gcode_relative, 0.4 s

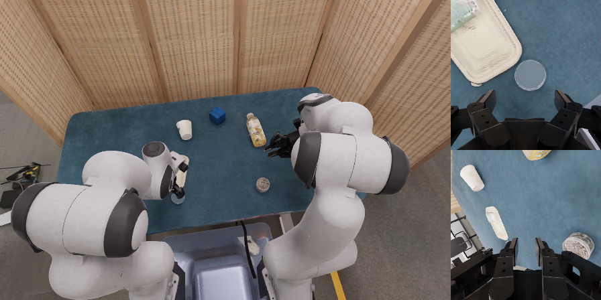R 444 -236 160, 3 76 -65, -41 -59 -70, 24. L 327 184 86, 0 0 -100, -65 -76 0, 78. Camera -136 -11 1129, 53 -3 -85, -7 -100 0

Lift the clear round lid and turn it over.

T1 G91 G1 X4.2 Y-0.2 Z3.2 A6.0 B-2.5 C4.1 S24.4
T2 G91 G1 X1.4 Y-9.5 Z-22.5 A0.0 B-0.1 C5.8 S78.0
